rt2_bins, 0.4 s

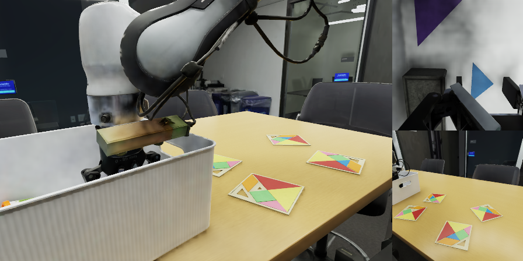R 433 472 22, 0 -1 -100, -22 98 -1, 56. Camera 26 535 273, 86 -45 -26, -47 -88 -2

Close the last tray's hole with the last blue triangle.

0 128 128 127 128 128 128 94
